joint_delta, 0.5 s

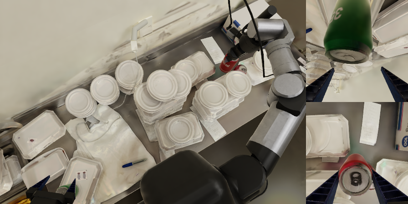R joints -78 -86 80 -42 -116 74 -118, 418 -594 185, 27 1 -96, 4 -100 0, 66. L joints 20 48 48 -133 93 82 -63, 297 333 211, 53 -39 -75, 59 80 0, 102. Camera 140 10 1059, 29 -16 -94, -49 -87 0

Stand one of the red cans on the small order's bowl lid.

R483494498501507513503488 L496505499500501500493501
